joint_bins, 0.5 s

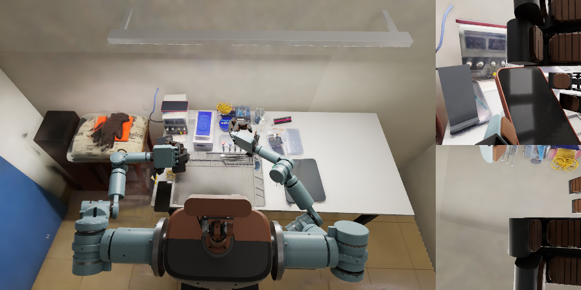R joints 133 -100 55 78 39 -37 62, 593 -129 239, 85 -52 1, -50 -82 -27, 100, tips -76 -56 119, -102 -167 115, -80 -183 111, -14 -81 61, 5 -92 52. L joints -118 -69 -88 56 -102 -92 -26, 512 234 111, 78 10 -62, 29 -93 22, 62, tips -70 70 109, -89 155 115, -57 146 113, -12 82 61, 8 92 53. Camera -177 -11 1271, 54 2 -84, 3 -100 -1

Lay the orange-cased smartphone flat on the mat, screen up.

128 128 128 128 128 128 128 181 128 128 128 128 128 128 128 128 128 128 128 128 128 128 128 137 105 148 128 139 131 76 102 128 128 128 128 128 128 128 128 128 128 128 128 128 128 128
